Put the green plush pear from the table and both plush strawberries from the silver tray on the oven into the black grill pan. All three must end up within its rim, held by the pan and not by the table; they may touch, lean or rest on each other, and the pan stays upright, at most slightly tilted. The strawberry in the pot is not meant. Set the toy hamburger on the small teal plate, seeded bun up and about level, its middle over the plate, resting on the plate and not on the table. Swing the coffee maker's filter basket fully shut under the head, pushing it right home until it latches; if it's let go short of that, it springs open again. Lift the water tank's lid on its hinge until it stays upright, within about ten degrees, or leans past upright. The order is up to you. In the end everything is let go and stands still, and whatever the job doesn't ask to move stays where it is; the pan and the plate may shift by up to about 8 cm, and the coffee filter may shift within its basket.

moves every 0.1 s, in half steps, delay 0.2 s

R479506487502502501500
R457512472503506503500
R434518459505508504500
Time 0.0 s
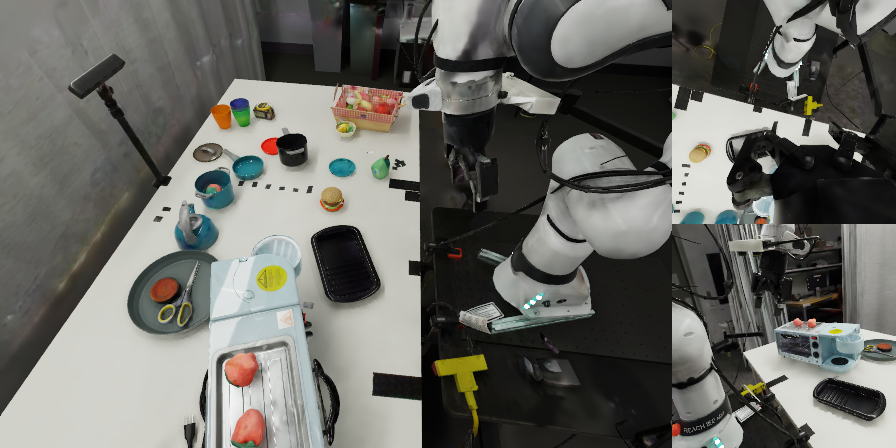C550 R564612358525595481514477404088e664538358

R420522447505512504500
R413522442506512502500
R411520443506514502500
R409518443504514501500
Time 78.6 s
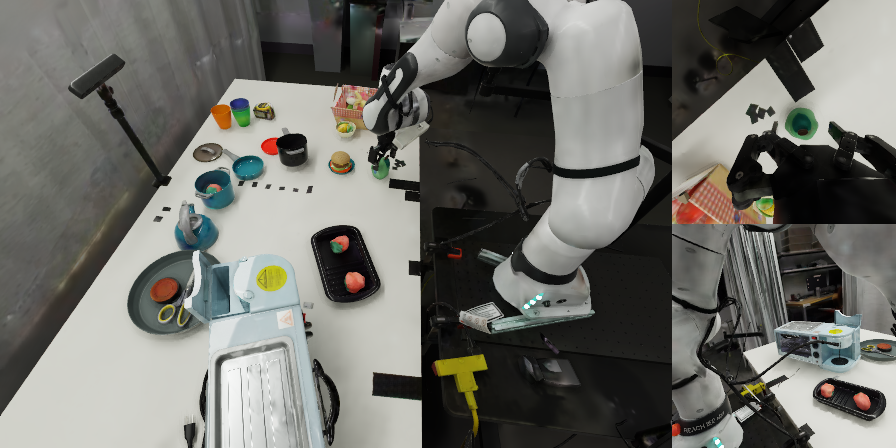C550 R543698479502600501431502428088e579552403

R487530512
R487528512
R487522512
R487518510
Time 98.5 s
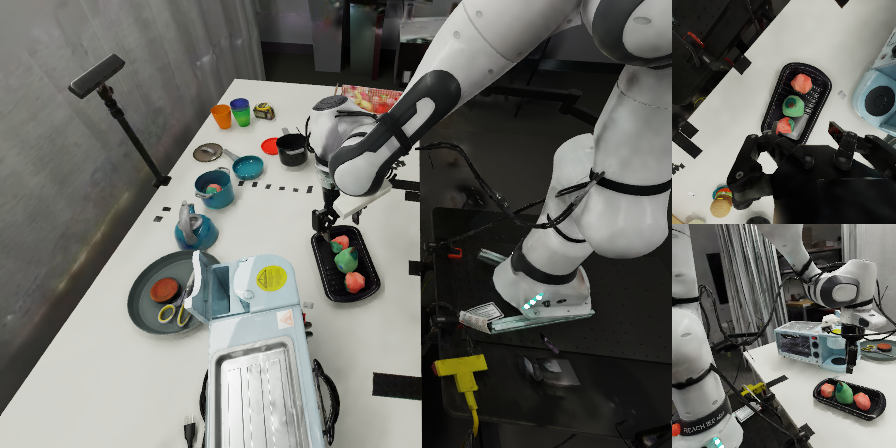C550 R508674385509599489422500438088e588532366

hold
hold
hold
hold
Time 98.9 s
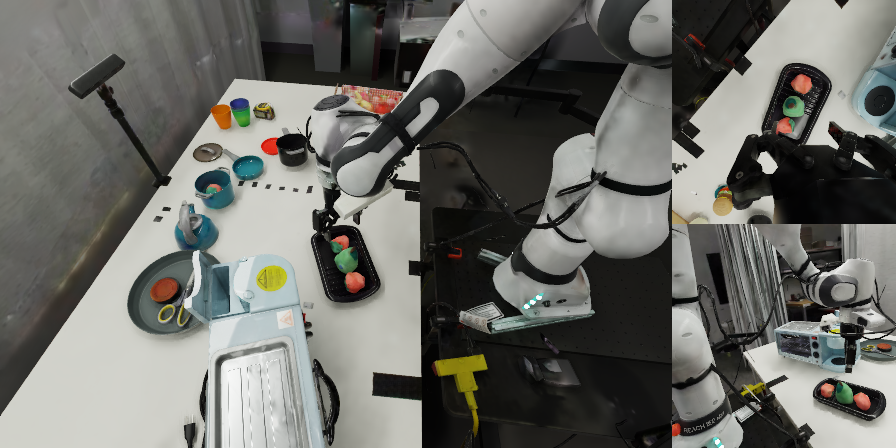C550 R508673384509599489421500438088e589531366

hold
hold
hold
hold
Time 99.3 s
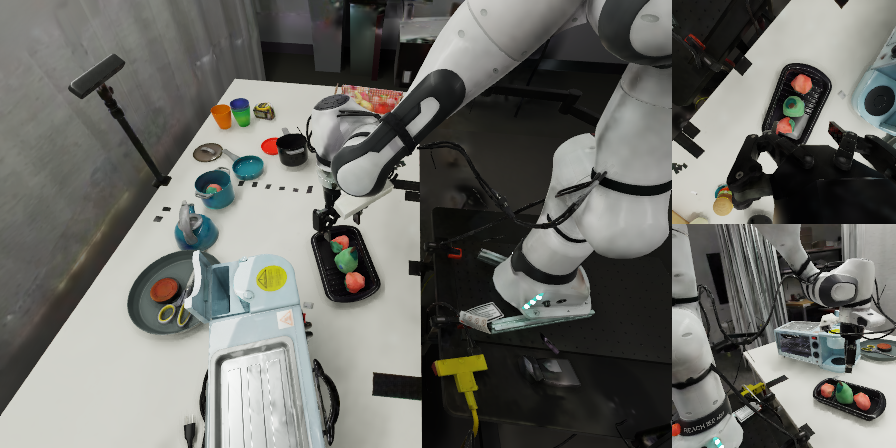C550 R508673384509599489421500438088e589531366

hold
hold
hold
hold
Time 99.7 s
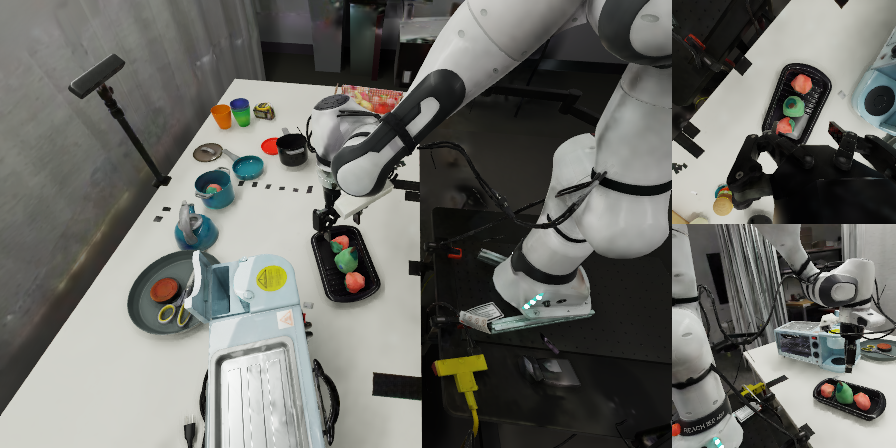C550 R508673384509599489421500438088e589531366

hold
hold
hold
hold
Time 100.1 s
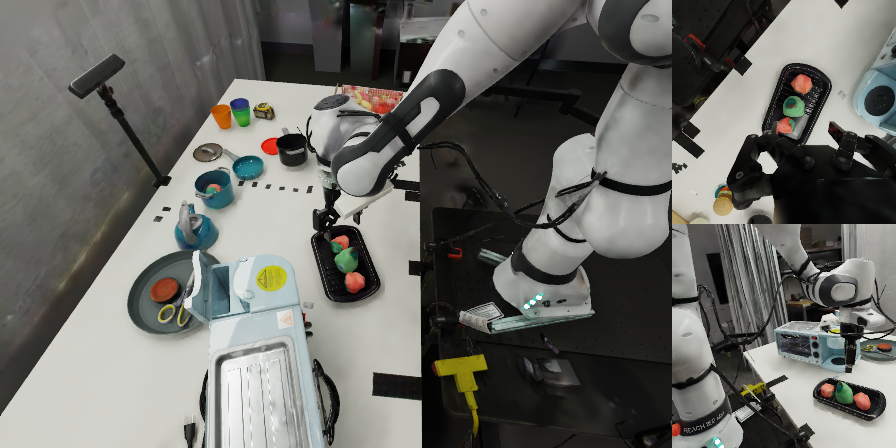C550 R508673384509599489421500438088e589531366

done
